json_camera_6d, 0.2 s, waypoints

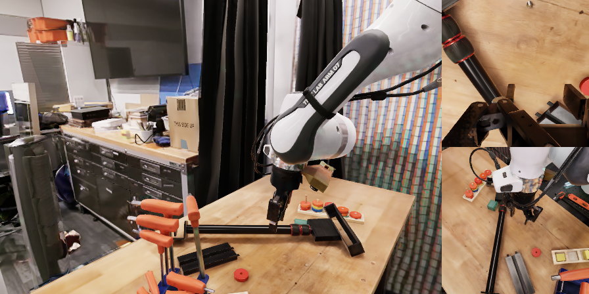R 148 202 689, -9 95 30, -47 23 -85, 52. Camera 475, -2 -97 -25
{"arm": {"position": [0.148, 0.202, 0.689], "rotation": [0.877, 0.219, -0.427, -0.472, 0.228, -0.852], "gripper": 0.052}}

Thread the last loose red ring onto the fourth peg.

{"arm": {"position": [0.122, 0.205, 0.660], "rotation": [0.880, 0.232, -0.414, -0.463, 0.227, -0.857], "gripper": 0.052}}
